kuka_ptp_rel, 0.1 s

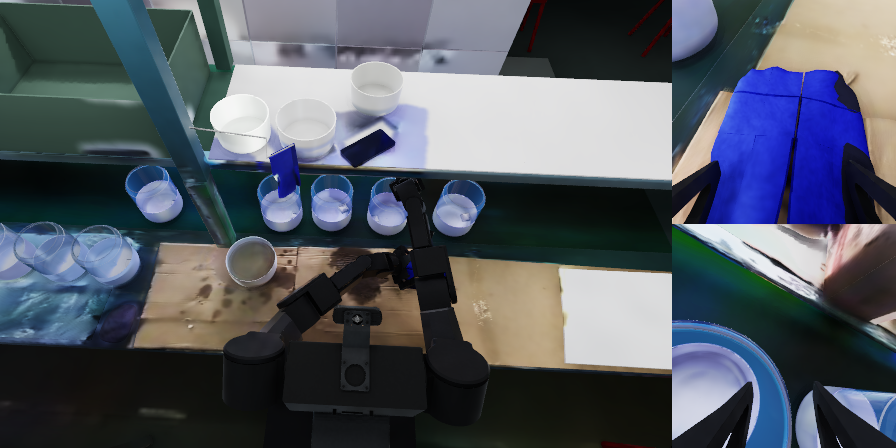R joints -52 5 17 -60 7 12 65, 696 -179 199, 72 -13 -69, 27 -86 44, 44. L joints 37 8 -53 54 21 -29 -27, 449 -226 30, 22 -80 -55, -97 -26 -1, 94. Camera -146 40 1254, 53 2 -85, 5 -100 2

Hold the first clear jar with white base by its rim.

R: PTP_REL {A1 -0.11, A2 0.01, A3 0.08, A4 0.80, A5 0.10, A6 -0.20, A7 -0.48}
R: GRIP(43.7)
L: PTP_REL {A1 -0.09, A2 -0.06, A3 0.03, A4 0.23, A5 -0.05, A6 0.18, A7 -0.19}
L: GRIP(88.5)
